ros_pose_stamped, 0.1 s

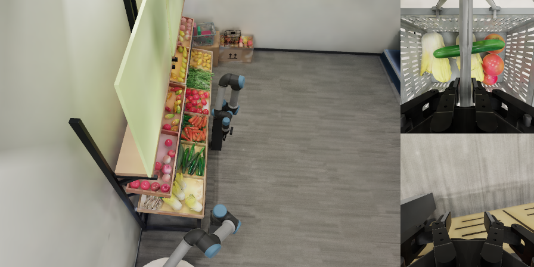R -61 -283 310, -4 7 -100, 18 98 6, 50. L 381 1282 352, 0 0 -100, -45 89 0, 17. Camera 146 1296 2679, 2 -56 -83, -100 -5 1
right_pose: {position: {x: -0.0609, y: -0.2826, z: 0.3099}, orientation: {x: -0.088, y: -0.995, z: -0.032, w: 0.021}}
right_gripper: {position: 0.0498}
left_pose: {position: {x: 0.3812, y: 1.2823, z: 0.3525}, orientation: {x: -0.234, y: 0.972, z: 0.001, w: 0.002}}
left_gripper: {position: 0.0173}

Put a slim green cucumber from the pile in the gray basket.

right_pose: {position: {x: -0.0609, y: -0.2827, z: 0.3098}, orientation: {x: -0.089, y: -0.995, z: -0.032, w: 0.021}}
right_gripper: {position: 0.0500}
left_pose: {position: {x: 0.3885, y: 1.2798, z: 0.3485}, orientation: {x: -0.228, y: 0.974, z: -0.004, w: 0.002}}
left_gripper: {position: 0.0003}
